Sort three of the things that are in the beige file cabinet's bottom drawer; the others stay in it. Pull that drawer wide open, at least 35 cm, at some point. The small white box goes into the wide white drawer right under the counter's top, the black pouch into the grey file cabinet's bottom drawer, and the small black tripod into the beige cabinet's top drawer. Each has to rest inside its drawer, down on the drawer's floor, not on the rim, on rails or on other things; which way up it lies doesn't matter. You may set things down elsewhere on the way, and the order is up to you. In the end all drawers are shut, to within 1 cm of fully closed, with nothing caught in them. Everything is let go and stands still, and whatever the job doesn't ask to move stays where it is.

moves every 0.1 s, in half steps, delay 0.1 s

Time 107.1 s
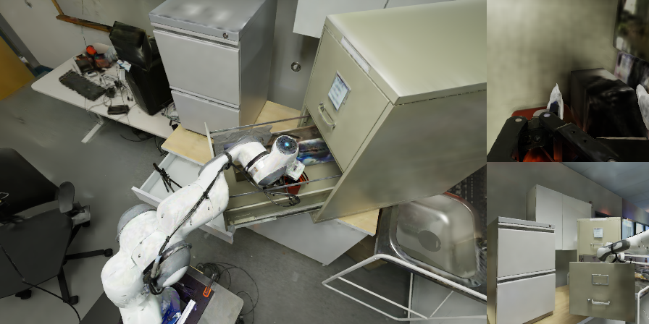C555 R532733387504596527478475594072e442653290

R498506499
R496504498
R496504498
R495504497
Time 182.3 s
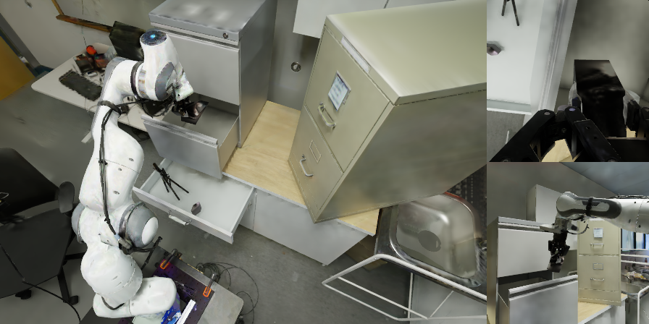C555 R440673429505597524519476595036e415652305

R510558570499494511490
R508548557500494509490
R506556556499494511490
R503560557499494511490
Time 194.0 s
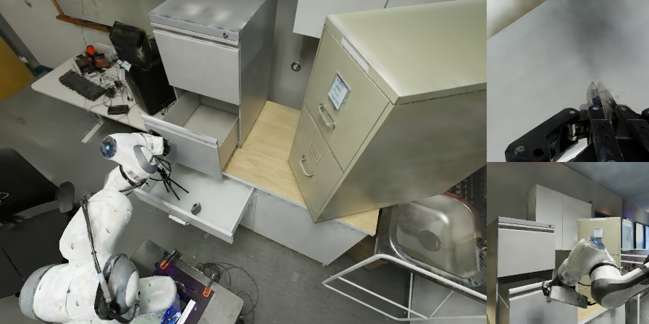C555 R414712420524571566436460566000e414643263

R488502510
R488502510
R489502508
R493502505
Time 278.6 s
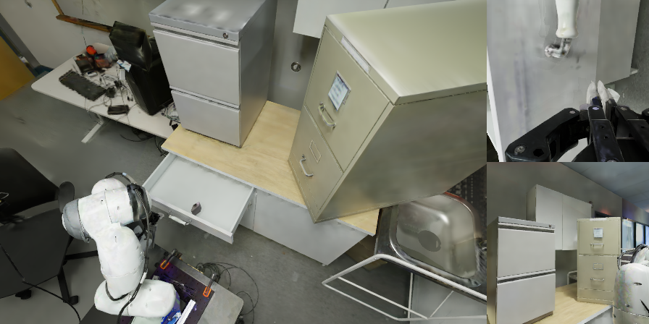C555 R387812375532562571473578444000e404659316

R513502524
R514502525
R514504527
R521506539
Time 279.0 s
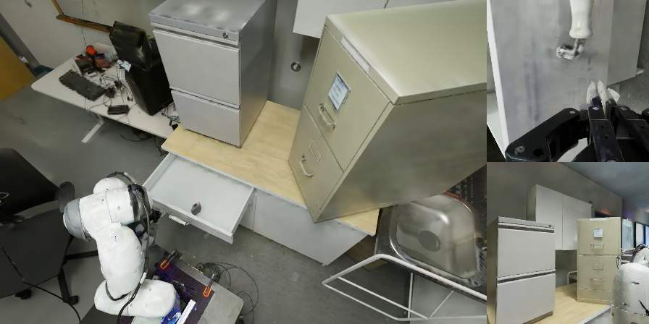C555 R389811379533560573473580446000e404659316

R526508551494498499500
R538506572494500499500
R550504594495500497500
R548504593
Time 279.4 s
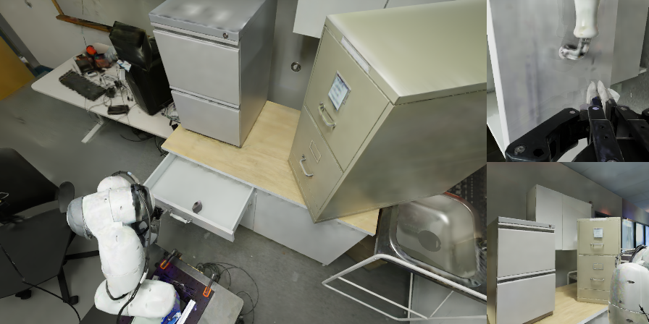C555 R391811384532561573473579445000e406660317

R552504599e527518522
R553504602e524518523
R549504595
R550502598
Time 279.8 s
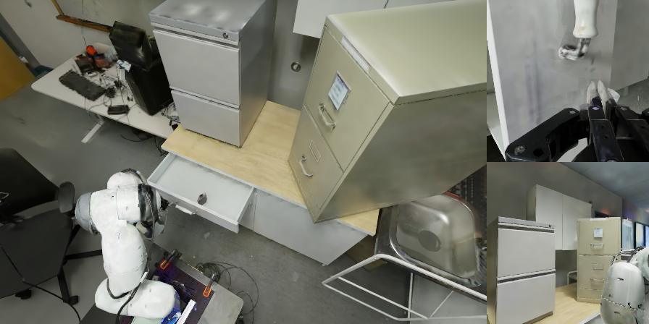C555 R396811396532561572473579445000e409662320

R551502601
R549502595
R551502601
R552504603
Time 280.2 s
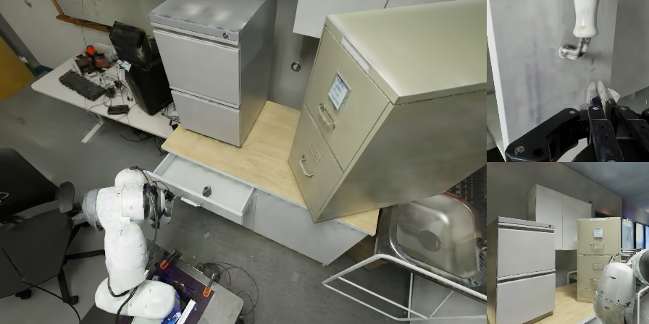C555 R402811407533561572473579445000e411665323

R549504600
R552504603
R553504606e522536533
R549504600e518536531
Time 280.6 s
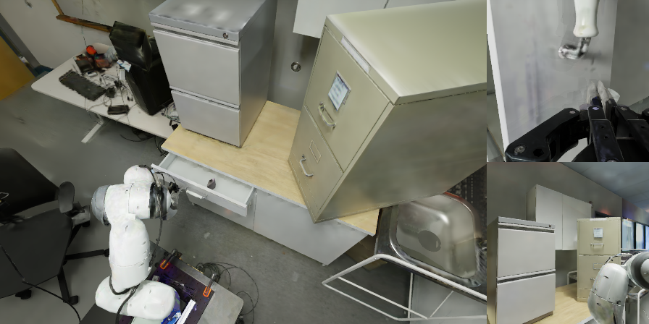C555 R407811419533561572473579445000e414668326

R552504603
R553504606
R546504592
R543504588
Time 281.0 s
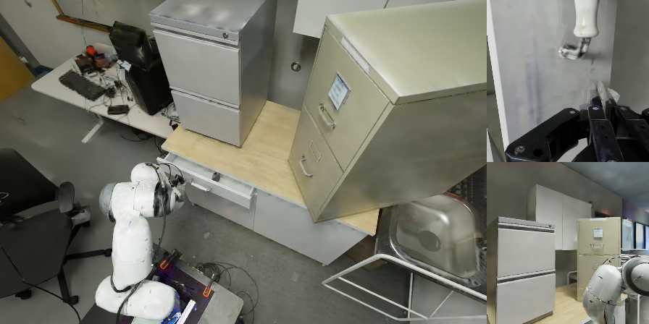C555 R413811431533561572473579445000e416672330

R542504583
R533504565
R528504556
R524504547
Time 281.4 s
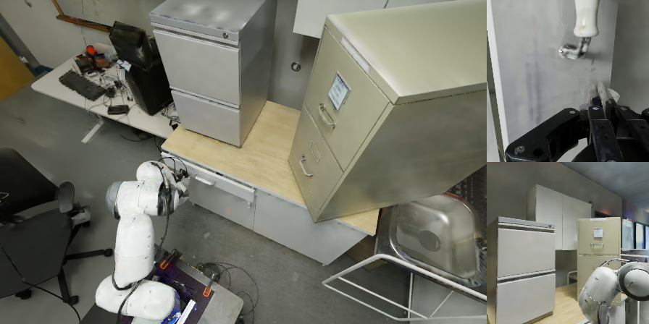C555 R417811440533561572474580445000e418676333

R522504542
R522502542
R522502542
R522502542
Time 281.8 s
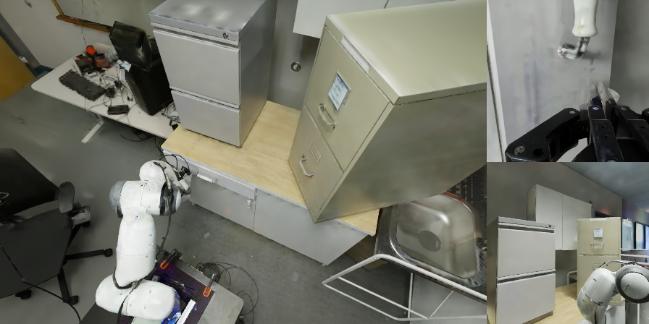C555 R419812444533560572474580445000e419679334

R517500533e505518512
R517502533e504516511
R516500530
R514500529
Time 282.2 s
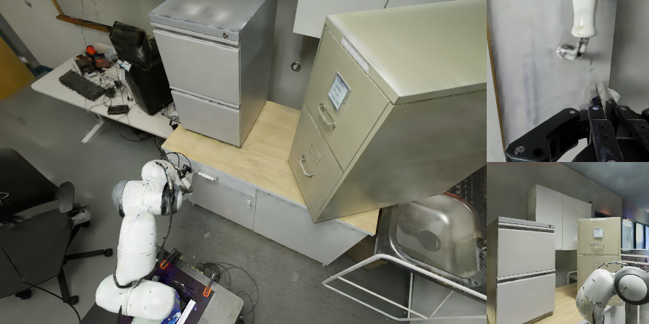C555 R421812447533561572474579445000e419680335

R516500530
R515500532
R515500532
R514500527
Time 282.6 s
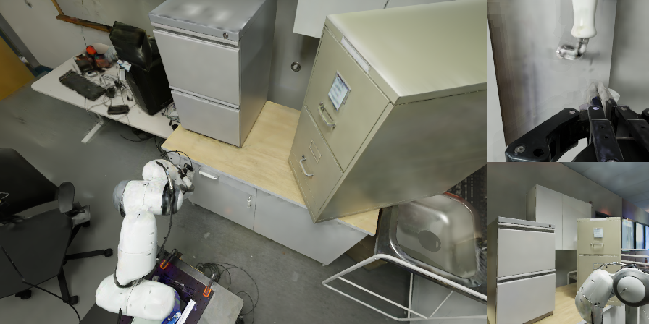C555 R422812449533561572474579445000e419681336

R512500521
R509500518
R508498515
R506498514
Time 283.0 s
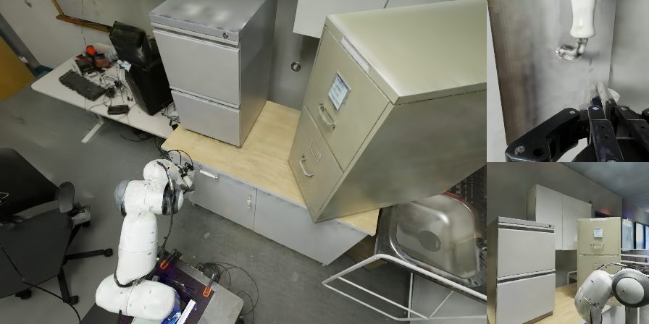C555 R422812451533561572474579445000e419682337

R507498512
R507496512
R507496512
R507496512
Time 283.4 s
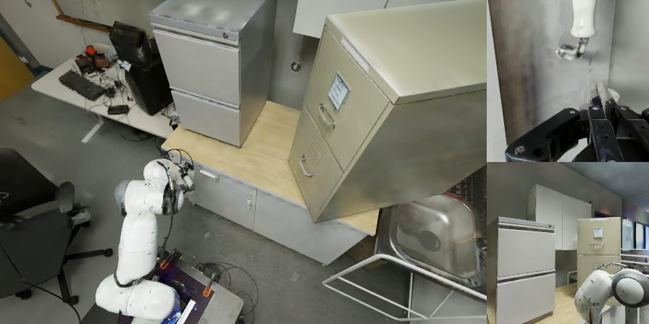C555 R422812451532562571474578443000e420682337

R507496512
R507496512
R507496512
R507496512
R496482489500500500514
R484468465500500500514
R483466463500500500512
R473434438503500499527
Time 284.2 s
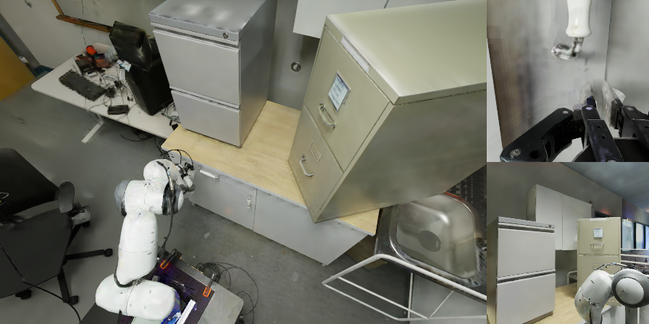C555 R422813450532563571474578443012e419681336

R463408413503502499523
R455386388500502500540
R464400400502504501537
R468392393501502498529
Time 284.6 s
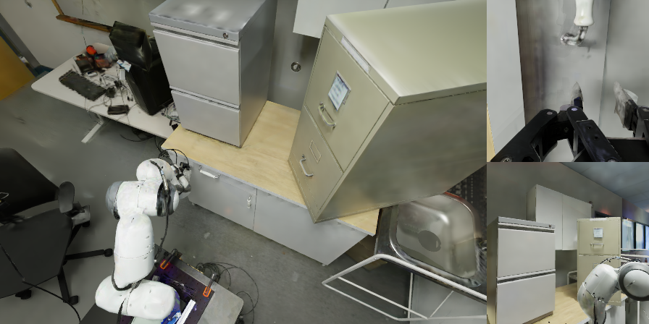C555 R417804444531563571474578443037e417674331

R474398394501502498538
R474400389501502498530
R481424408499502497522
R487448427499502497514
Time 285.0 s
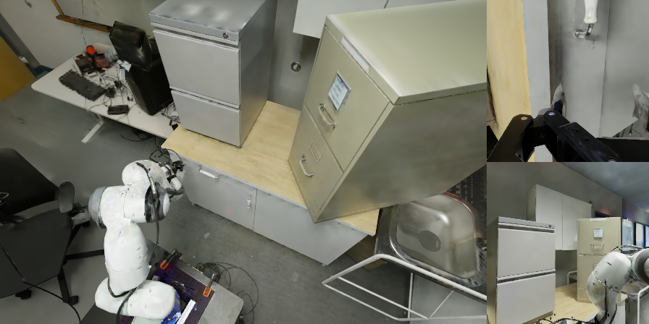C555 R413792436531562572473578444070e415663321

R494472444499500497505
R499486457
R499492462
R499492466e489484477
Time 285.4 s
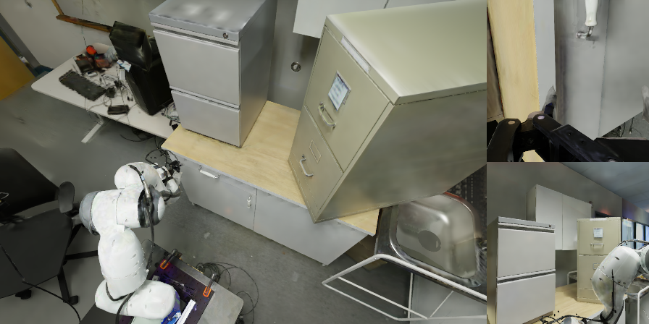C555 R412788431531562572473578444080e413659316

R499490470
R499488479
R499490488
R502496496
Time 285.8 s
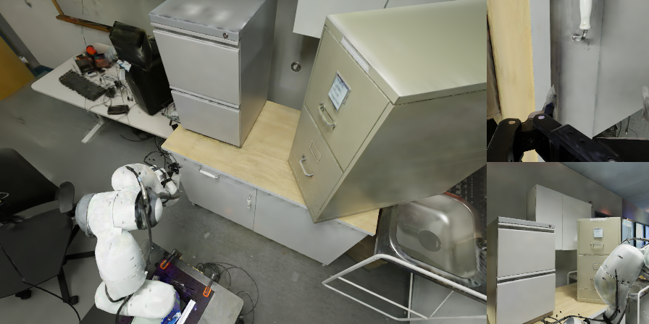C555 R411787428531563571474578443080e413657314

hold
R503506504
R500506504
R498506504
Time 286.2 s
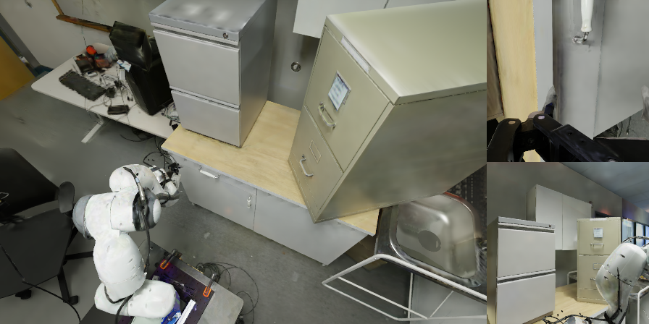C555 R412786427532562572474578444080e412657313

R497506505
R497506505
R500506504
R500506504
R500506504
R500504504
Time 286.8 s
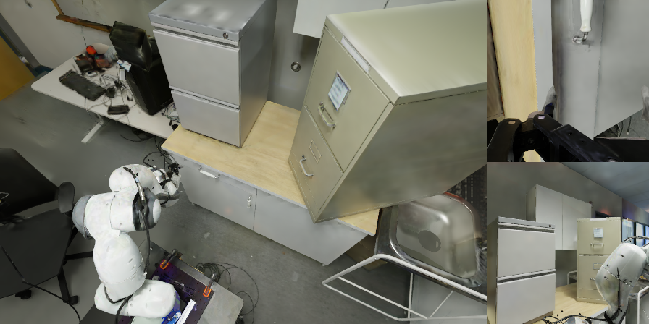C555 R412786427532562571473578444080e412657313

R499504506
R499500506
R499500506
R500500504
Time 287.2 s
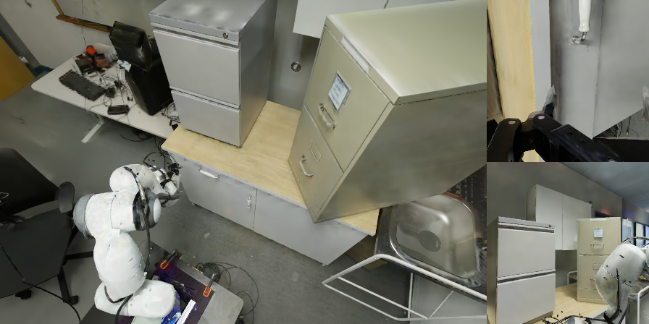C555 R412787427532562571473578444080e412657313

hold
hold
hold
hold
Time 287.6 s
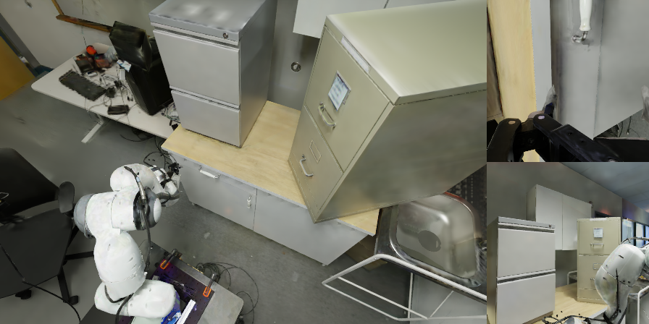C555 R412787427532562571473578444080e412657314

hold
hold
hold
hold
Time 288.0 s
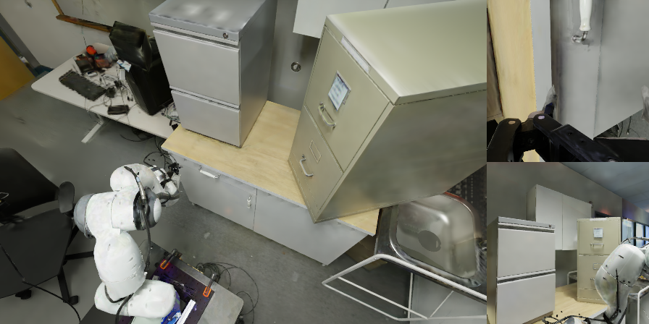C555 R412787427532562571473578444080e412657314

hold
hold
hold
hold
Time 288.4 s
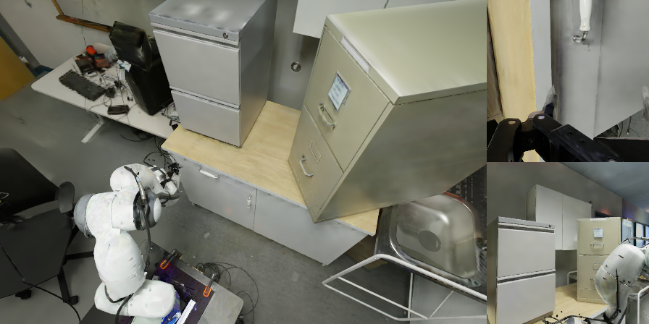C555 R412787427532562571473578444080e412657314

hold
hold
hold
hold
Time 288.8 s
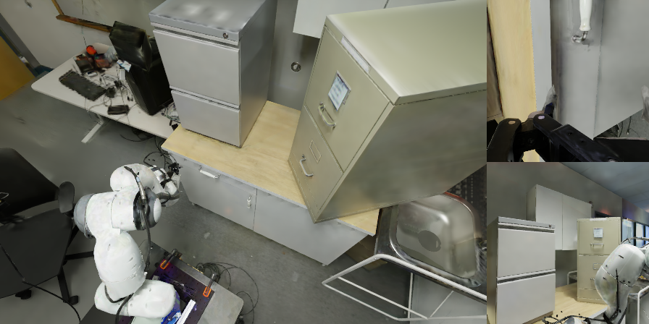C555 R412787427532562571473578444080e412657314

done
